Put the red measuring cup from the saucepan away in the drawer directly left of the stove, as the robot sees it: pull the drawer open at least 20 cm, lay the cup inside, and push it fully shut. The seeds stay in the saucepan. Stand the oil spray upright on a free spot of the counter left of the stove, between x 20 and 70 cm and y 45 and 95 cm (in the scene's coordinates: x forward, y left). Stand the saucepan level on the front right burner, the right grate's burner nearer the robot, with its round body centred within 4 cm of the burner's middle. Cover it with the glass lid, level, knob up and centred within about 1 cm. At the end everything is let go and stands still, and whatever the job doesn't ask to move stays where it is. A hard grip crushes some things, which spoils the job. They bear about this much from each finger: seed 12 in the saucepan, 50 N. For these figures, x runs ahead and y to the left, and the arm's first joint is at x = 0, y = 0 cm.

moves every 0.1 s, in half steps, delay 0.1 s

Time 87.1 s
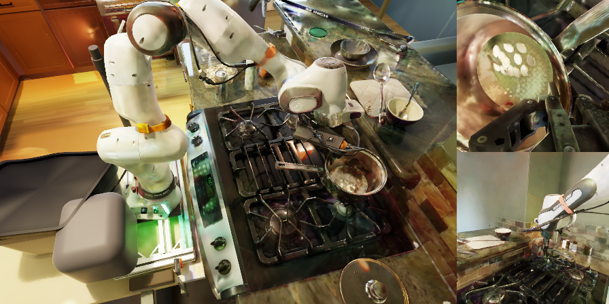C553 R589686377525595480428532562012e462584403

R493484494
R493486492
R495484493
R496486495
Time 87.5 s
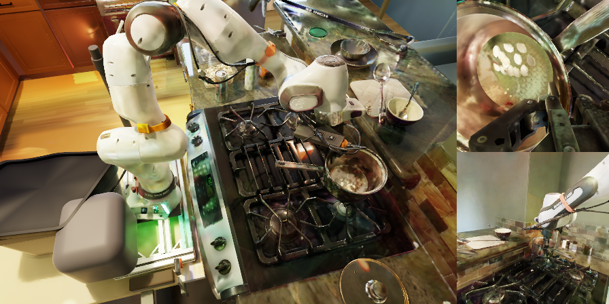C553 R588685377525595480428532562012e461584403

R499488496
R499494498
hold
hold
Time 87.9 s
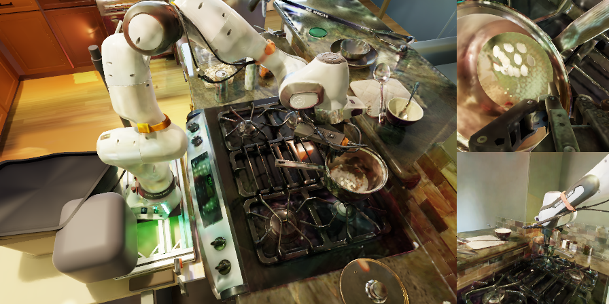C553 R588683377524595480428532562012e460584403

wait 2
R473500485499512503490
R446500472500524504490
R430502465502530506490
R418506462502534506490
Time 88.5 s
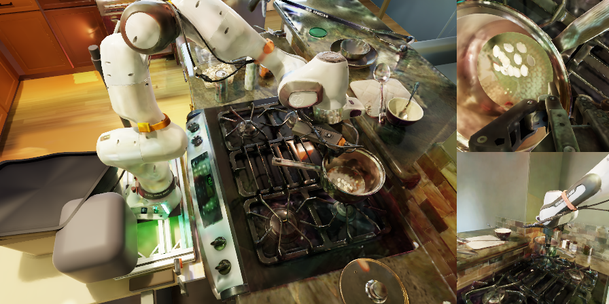C553 R584682375521595478432530567012e459584404

R412510462502538506490
R412510464501536504490
R410510463500538504490
R405510461500540504490
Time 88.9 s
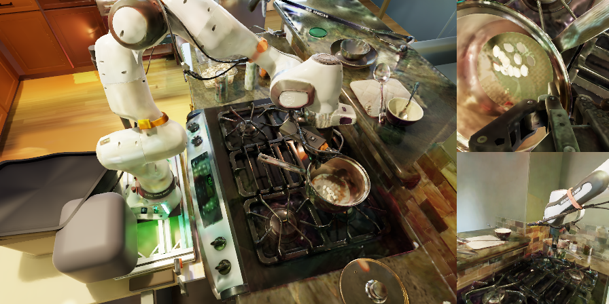C553 R572682369513596477445527579012e452585408

R409510461500538504490
R406512458497538503490
R403514457497540503490
R405516461497538503490
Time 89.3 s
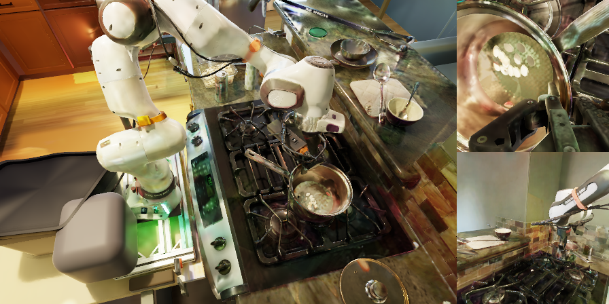C553 R561682364506597475459526588012e447587413

R412538464497534503490
R420560467497530503490
R431568474497524503490
R451564481499516503490
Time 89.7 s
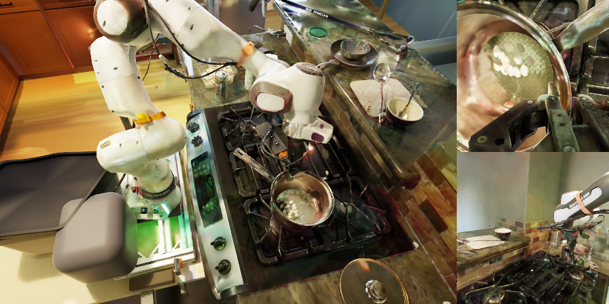C553 R550685359500596473474526593012e443589418

R471554488498510501490
R488546492
R494542491
R496536491
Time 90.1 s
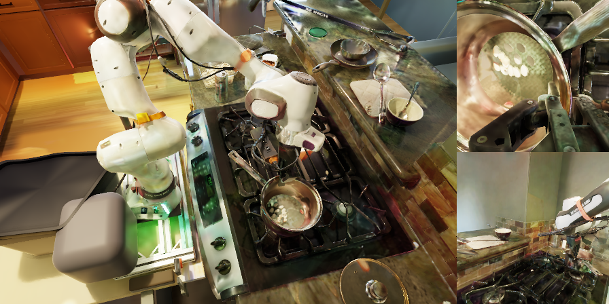C553 R546690358497596472478527594012e442590419

R496532489
R496528489
R497526488
R497526488501500497532
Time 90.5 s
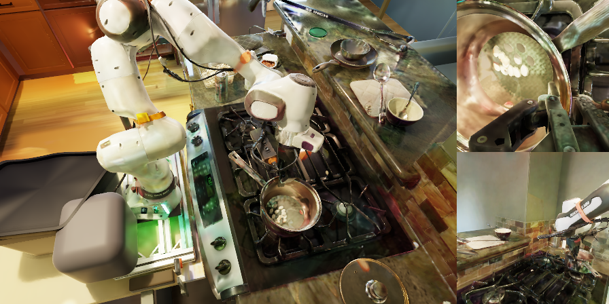C553 R546692359497596472479527594012e443591419

R497526488501500497532
R494522491502500499530
R491520495503500501521
R489518500503498503511
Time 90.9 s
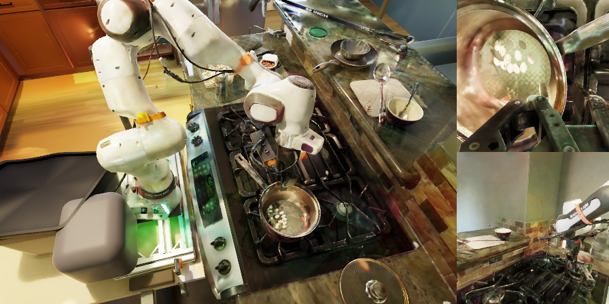C553 R547693357499596471480528594037e443591420

R492512501
R495508504
R499502503
hold
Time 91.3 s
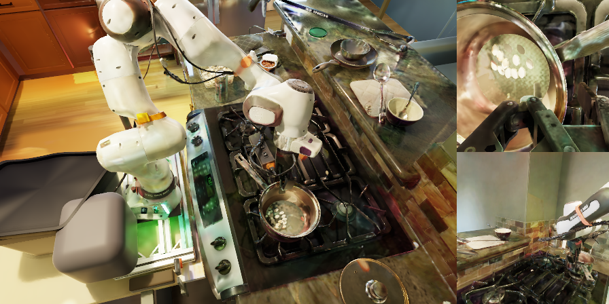C553 R545695357498596472479527594044e444591420

hold
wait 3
R501466513
R502434521
R502402527500500500509
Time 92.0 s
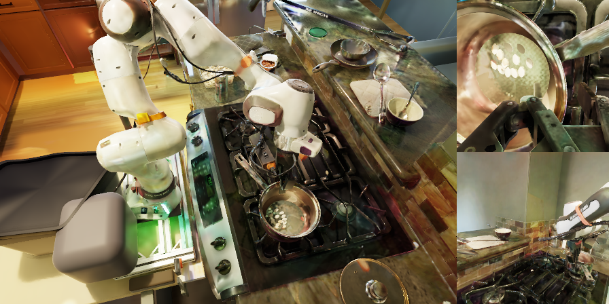C553 R546694357498596472479527594044e443591420

R499380529499500503509
R494372524497500503524
R489370515497500503517
R486404508497502503514
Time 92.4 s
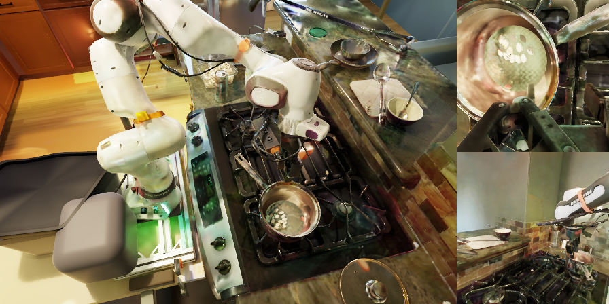C553 R548679361500596474479526594061e439592422

R486440501498502505500
R484472498496502506500
R481486497497502508500
R483488496497502508500
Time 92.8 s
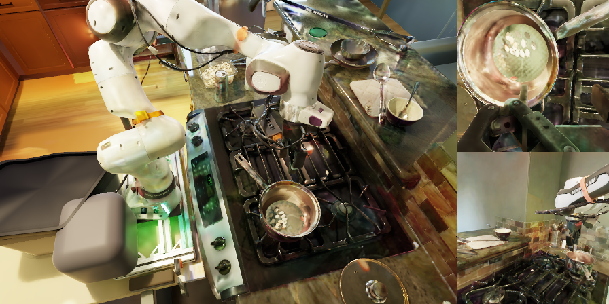C553 R548671362500596474479526594070e437593423

R483488496496502506500
R488488498
R494490500
R496494501
